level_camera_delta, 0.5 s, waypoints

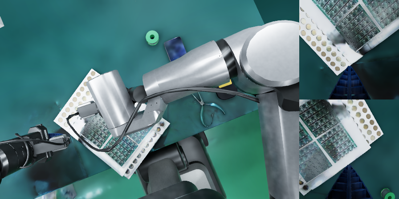R -167 595 9, -28 96 5, -33 -15 93, 0. L -387 608 -134, 17 98 11, 23 7 -97, 0. Camera 741, -8 100 1, 100 8 0

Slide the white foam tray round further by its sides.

R505493492497504499500 L497494507502505501500
